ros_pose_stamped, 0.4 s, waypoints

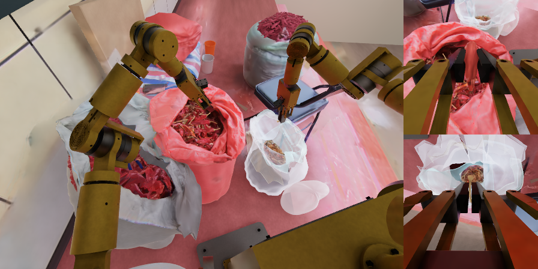R 471 -321 654, 1 -23 -97, 100 -1 1, 4. L 527 29 795, 11 -50 -86, -99 0 -13, 16. Camera 21 229 1329, 57 -19 -80, -31 -95 0
right_pose: {position: {x: 0.4706, y: -0.3215, z: 0.6538}, orientation: {x: 0.707, y: 0.698, z: -0.078, w: 0.087}}
right_gripper: {position: 0.0040}
left_pose: {position: {x: 0.5269, y: 0.0294, z: 0.7947}, orientation: {x: 0.669, y: -0.694, z: 0.227, w: 0.140}}
left_gripper: {position: 0.0164}

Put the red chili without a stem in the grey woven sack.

right_pose: {position: {x: 0.4692, y: -0.3307, z: 0.6416}, orientation: {x: 0.707, y: 0.696, z: -0.086, w: 0.089}}
right_gripper: {position: 0.0004}
left_pose: {position: {x: 0.5268, y: 0.0294, z: 0.7947}, orientation: {x: 0.667, y: -0.696, z: 0.226, w: 0.139}}
left_gripper: {position: 0.0124}
